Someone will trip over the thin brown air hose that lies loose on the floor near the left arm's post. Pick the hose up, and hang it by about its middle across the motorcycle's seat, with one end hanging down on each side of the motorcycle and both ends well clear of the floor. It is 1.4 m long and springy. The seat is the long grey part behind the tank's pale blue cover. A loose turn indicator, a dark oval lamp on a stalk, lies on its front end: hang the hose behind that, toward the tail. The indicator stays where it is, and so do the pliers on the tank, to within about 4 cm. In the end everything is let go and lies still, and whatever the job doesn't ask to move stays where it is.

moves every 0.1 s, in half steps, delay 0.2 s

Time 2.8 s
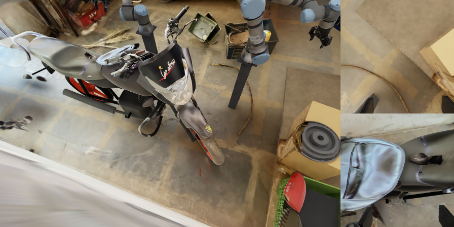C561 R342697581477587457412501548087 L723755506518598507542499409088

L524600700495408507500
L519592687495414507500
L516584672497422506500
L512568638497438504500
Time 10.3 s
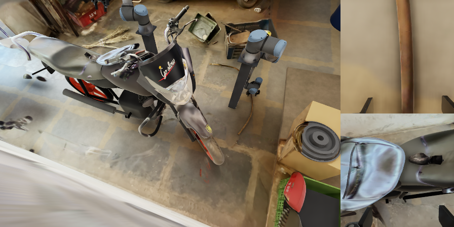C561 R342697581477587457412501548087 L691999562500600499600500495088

L500502500500498500460
L500504500500500500460
L500504500500500500460
hold
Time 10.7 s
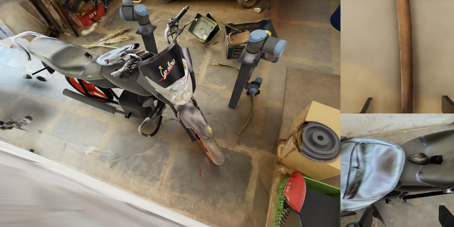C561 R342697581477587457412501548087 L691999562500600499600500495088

L500502500500500500460
L500502500500500500460
L500500500500500500460
L500500500500500500460
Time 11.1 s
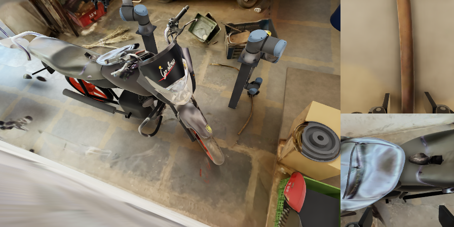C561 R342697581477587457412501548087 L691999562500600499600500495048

L500500500500500500466
L500500500501500502482
L500500500501500502484
L500500500500500500484
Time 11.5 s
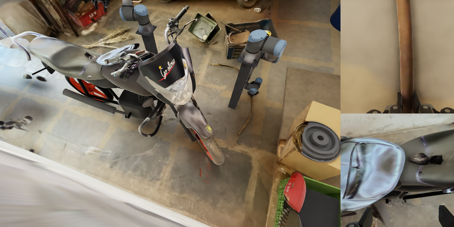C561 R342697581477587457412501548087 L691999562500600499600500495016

L500500500500500500484
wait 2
R507504501502502499500 L502486504
R513510500501504497500 L502472504
R531522499502508495500 L506438506
